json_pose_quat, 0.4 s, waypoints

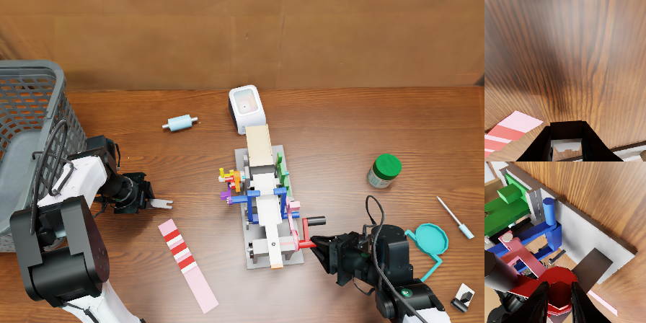R 222 -129 96, 52 63 -58, -71 -6 -71, 19. L 352 281 48, 7 -34 -94, 99 -8 10, 21. Camera 20 36 866, 48 0 -88, -2 -100 -1
{"right": {"position": [0.222, -0.129, 0.096], "rotation": [0.458, -0.727, 0.510, -0.039], "gripper": 0.019}, "left": {"position": [0.352, 0.281, 0.048], "rotation": [0.150, 0.731, 0.660, -0.088], "gripper": 0.021}}

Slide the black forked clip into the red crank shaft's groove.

{"right": {"rotation": [0.458, -0.726, 0.511, -0.039], "gripper": 0.007}, "left": {"position": [0.328, 0.237, 0.085], "rotation": [0.233, 0.858, 0.457, 0.022], "gripper": 0.011}}
